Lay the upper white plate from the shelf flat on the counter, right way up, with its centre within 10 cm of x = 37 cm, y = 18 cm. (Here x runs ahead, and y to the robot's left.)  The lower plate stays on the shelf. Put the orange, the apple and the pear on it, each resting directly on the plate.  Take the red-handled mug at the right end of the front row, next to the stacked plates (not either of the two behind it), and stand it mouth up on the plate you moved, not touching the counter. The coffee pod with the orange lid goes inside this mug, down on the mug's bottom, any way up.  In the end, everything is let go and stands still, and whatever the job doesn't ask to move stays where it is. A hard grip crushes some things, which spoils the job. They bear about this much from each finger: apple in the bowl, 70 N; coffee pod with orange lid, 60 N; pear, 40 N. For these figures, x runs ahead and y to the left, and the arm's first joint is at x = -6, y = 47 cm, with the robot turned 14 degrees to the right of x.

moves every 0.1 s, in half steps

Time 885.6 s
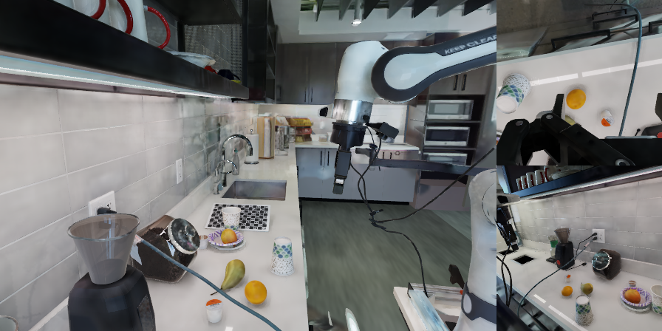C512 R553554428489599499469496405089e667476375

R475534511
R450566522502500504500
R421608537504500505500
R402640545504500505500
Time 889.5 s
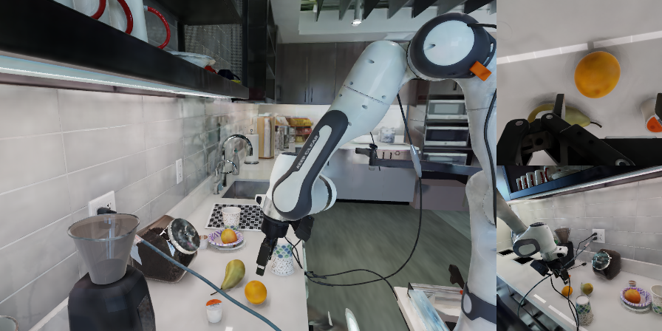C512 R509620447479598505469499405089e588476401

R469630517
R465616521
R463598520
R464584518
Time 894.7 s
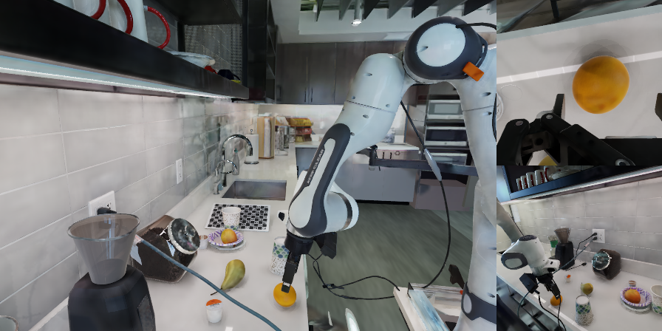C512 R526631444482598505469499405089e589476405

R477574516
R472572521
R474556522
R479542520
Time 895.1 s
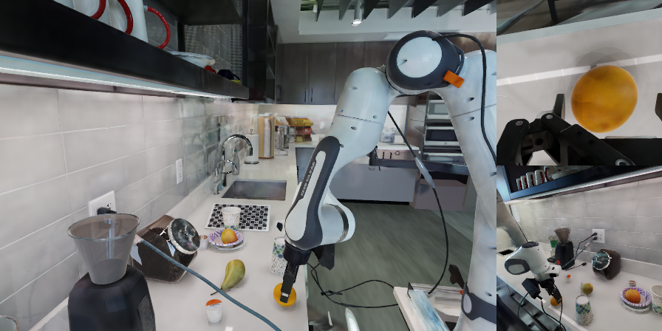C512 R525638444482598505470499405089e584481410

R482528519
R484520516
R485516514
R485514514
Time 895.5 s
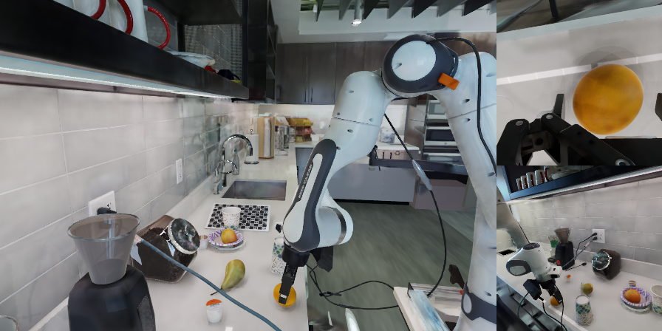C512 R524639445481598505469499405089e582482412

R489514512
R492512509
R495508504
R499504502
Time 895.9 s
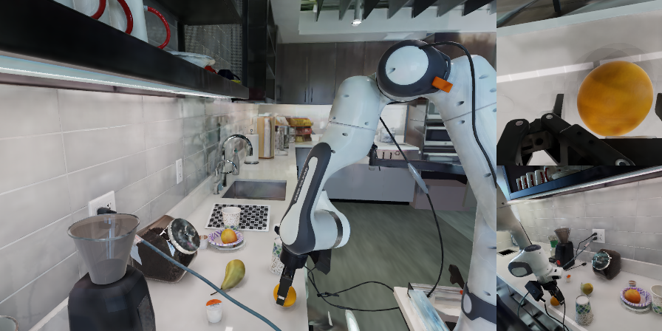C512 R523641447481598506469500405089e581484414

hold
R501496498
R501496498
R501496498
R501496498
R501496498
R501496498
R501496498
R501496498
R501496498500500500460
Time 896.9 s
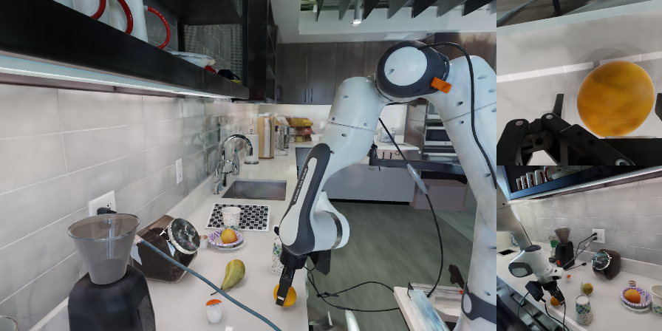C512 R523641447480598506469500405087e580484414

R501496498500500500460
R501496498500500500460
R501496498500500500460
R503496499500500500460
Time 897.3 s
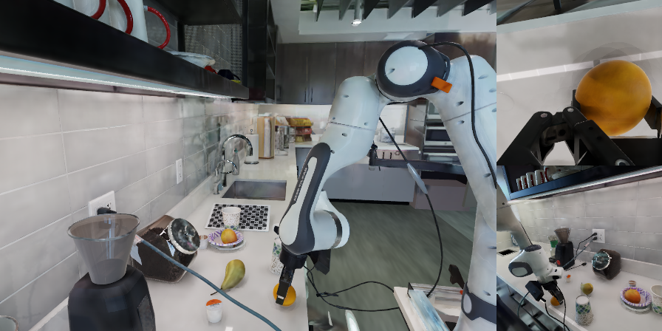C512 R522641447480598506469500405060e581484414

R504498498500500500460
R504500498500500500460
R504500498500500500460
R504498498
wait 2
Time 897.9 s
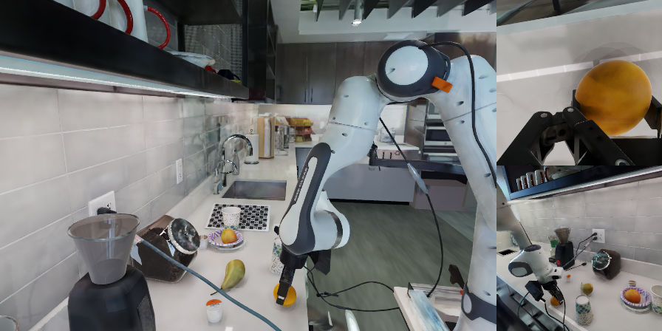C512 R523641447480598506470500405060e581484414

hold
R502470501
R501440503
R498404503
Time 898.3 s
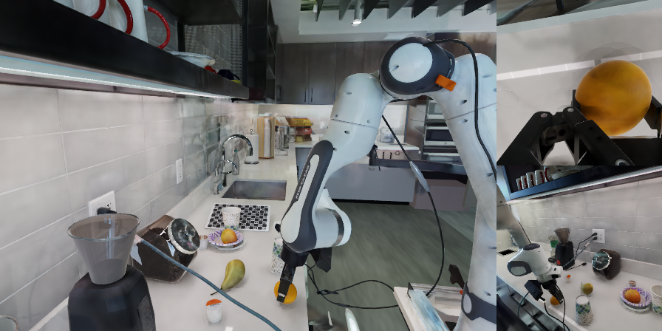C512 R523638448480598508470501405060e583482411

R499376497
R489362512
R485360530
R471396578
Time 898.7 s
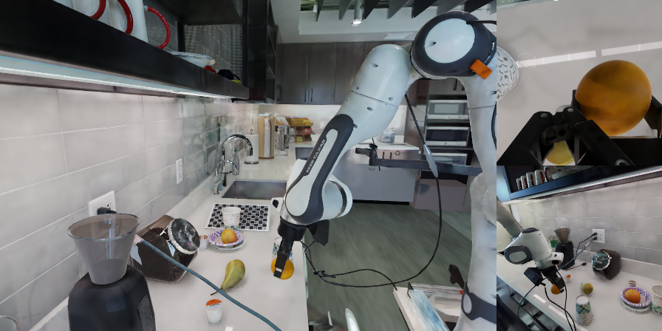C512 R521622450479597508470501405060e592474402

R460432620
R445470655
R434498679499500495490
R426516691500498493490
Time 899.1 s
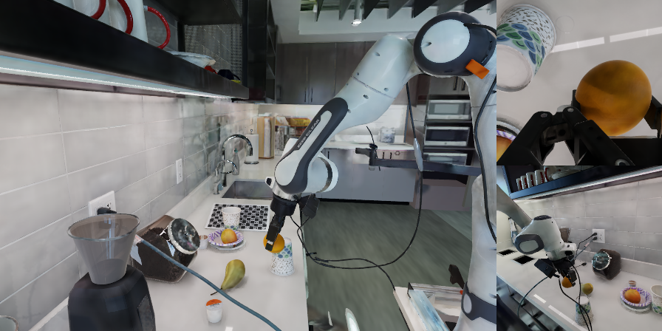C512 R516610467477597507468499405060e595473404

R422528695501496491490
R420544687500496493490
R420556678500496493490
R433584639500496493490
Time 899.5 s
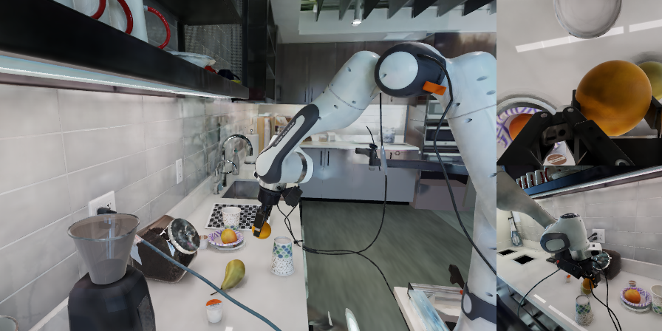C512 R507611495478597508467500406060e584483417

R445608602499496495490
R459622562498494496490
R470626536498494496490
R476618525
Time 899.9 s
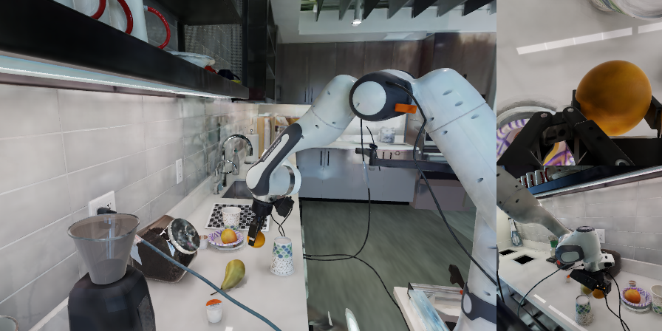C512 R503626503480598506468499405060e576495425

R480608523
R481590521
R484574520
R485550521
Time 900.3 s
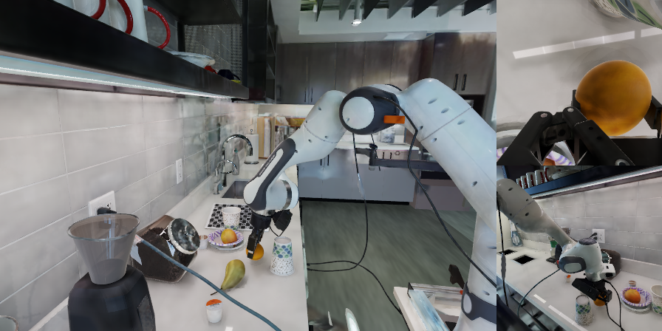C512 R502637503481598506468499405060e573502429

R488534521
R489522519
R490518517
R491518516
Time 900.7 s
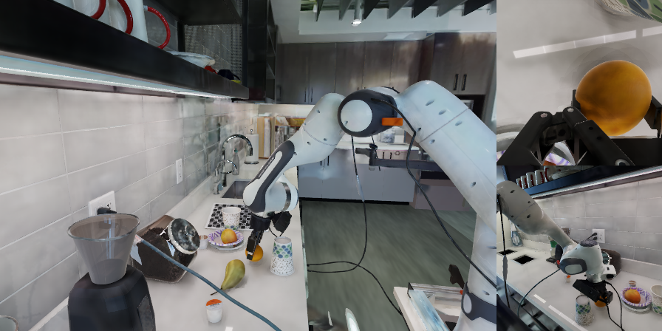C512 R502638504480598506468500405060e572504429

R492520514
R493520512
R494516510
R496510507
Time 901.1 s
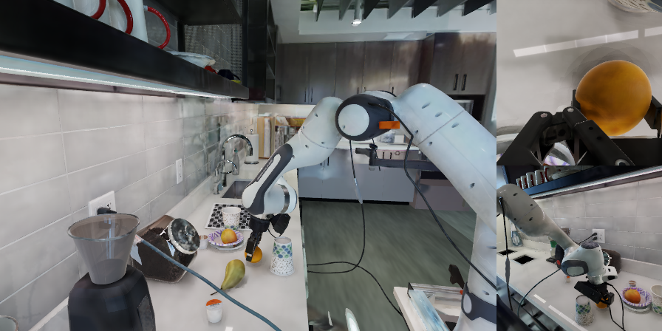C512 R501641505480598507470500405060e571506430

R498502503
hold
R501496498
R502498497
R502498497
R502498497
R502498497
R502498497
R502498497
R502498497
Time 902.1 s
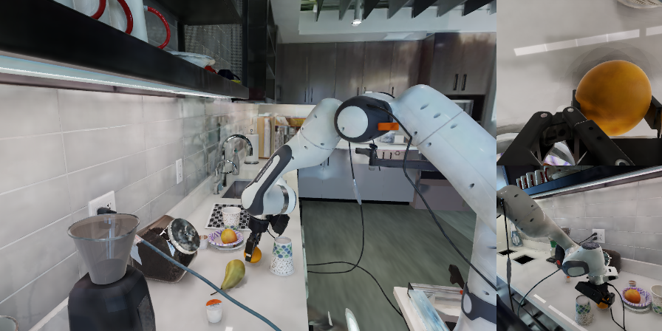C512 R501641506480598507470501405060e571506431

R502498497498500499528
R502498497498500499528
R502498497498500499528
R502498497498500499521
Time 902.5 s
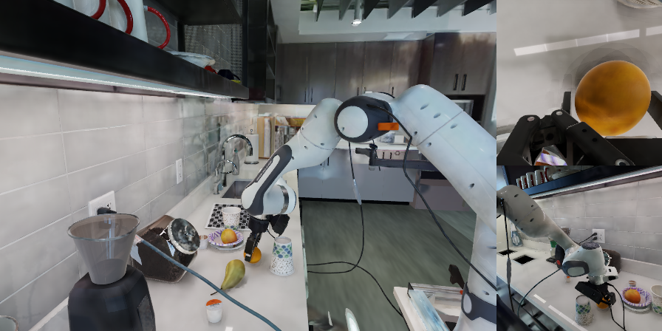C512 R501641506480598507470501405080e571506431

R502498497498500499512
R502498497
R502498497
R502498497
R502498497
R504498498
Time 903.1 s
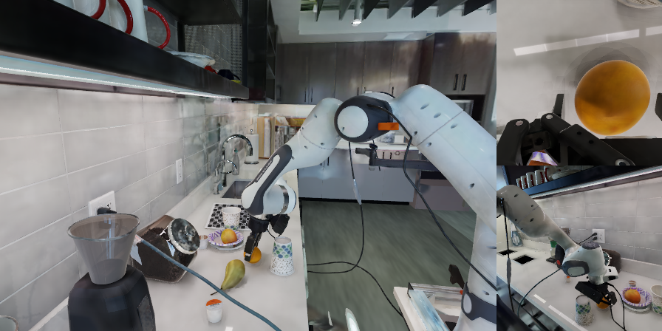C512 R501641506480598507470500405088e571506431

hold
hold
hold
hold
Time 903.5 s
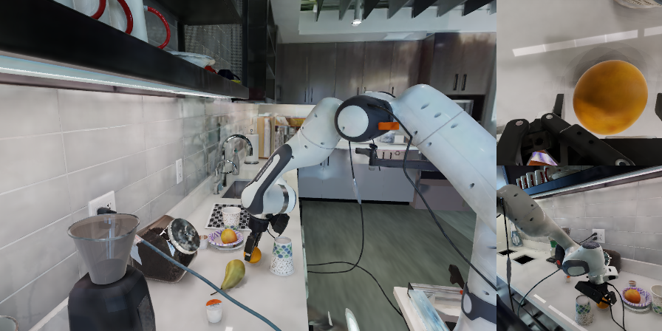C512 R501641506480598506470500405088e571506430

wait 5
R504470498
R509440496
R515390490499502502500
R524350482498504503500
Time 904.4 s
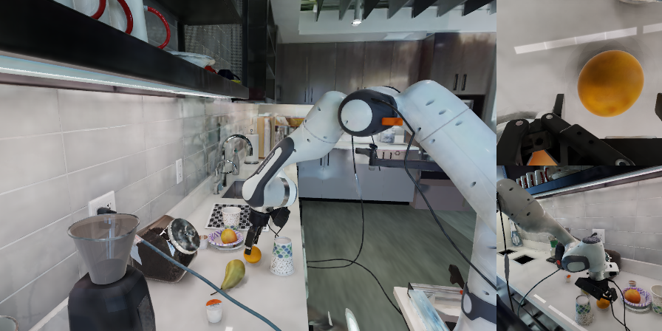C512 R501632507479598506469499405088e574501429

R532328456491512511500
R538320434486518517500
R542326411477526524500
R544334401473532531500
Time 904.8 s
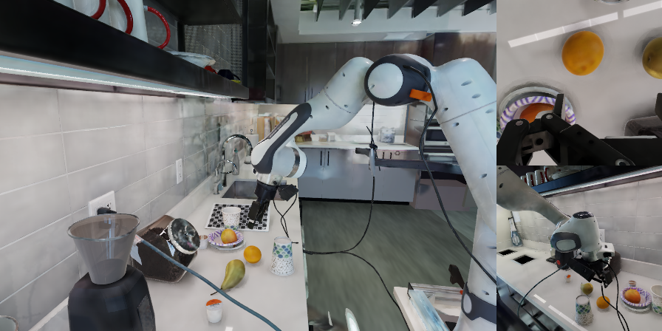C512 R504606500470596501461489408088e586485420

R544338396470534536500
R544340396470534536500
R543338398470534536500
R540338399470536536500
